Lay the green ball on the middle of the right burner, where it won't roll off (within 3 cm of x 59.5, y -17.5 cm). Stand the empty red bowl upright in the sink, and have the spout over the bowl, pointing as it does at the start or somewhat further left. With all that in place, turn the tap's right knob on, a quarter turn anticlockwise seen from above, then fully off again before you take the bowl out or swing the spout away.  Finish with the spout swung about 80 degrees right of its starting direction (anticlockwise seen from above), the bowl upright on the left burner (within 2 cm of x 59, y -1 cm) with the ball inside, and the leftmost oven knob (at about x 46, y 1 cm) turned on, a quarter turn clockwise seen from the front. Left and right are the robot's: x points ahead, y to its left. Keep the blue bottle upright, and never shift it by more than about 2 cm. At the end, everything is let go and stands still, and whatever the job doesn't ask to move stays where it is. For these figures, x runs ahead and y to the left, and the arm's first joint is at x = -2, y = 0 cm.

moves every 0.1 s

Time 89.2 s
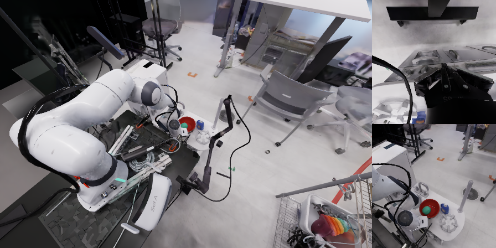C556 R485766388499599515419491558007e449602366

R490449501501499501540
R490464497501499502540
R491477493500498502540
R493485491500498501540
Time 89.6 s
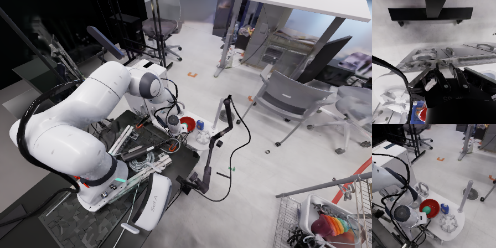C556 R484758390499599516419490558037e450594368

R494488492500498501540
R496488494501498501540
R497489497501499501533
R498490500501499501524
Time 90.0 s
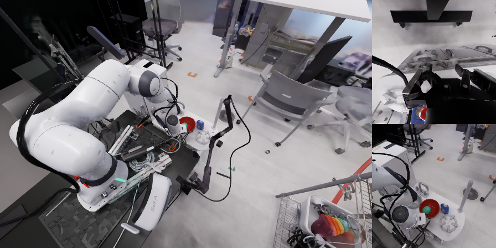C556 R482757388499599515419490557071e450592368

R499494501501499501516
R499498501501500501507
hold
R499503500
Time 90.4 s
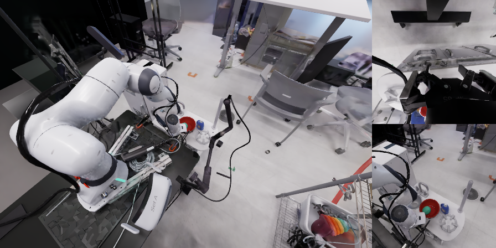C556 R482754388498599515418490557087e450589368

R500503501
R500503501
R500503501
R501503501
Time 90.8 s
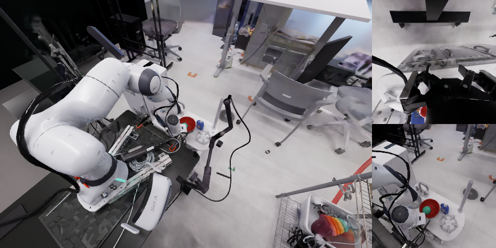C556 R482755388498599516419489557087e451589368

R501503501
R501502501
R501502501
R501502501
R501502501
R501502501
R501503500
R501503500
R501502500
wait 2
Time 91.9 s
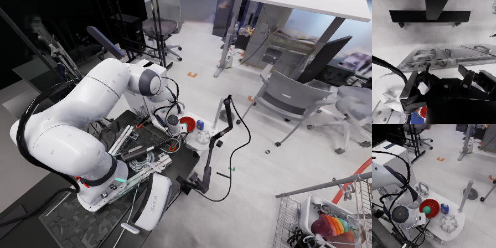C556 R482755388498599516418489557087e451590368

hold
hold
